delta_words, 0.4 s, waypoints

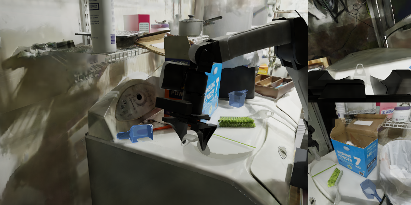R 112 328 617, -15 97 -20, -75 2 66, 63. Camera 403, 0 32 95, 100 0 0

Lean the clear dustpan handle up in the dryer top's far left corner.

R left 1 down 5 near 3 tipaway 1 cw 1 close 1
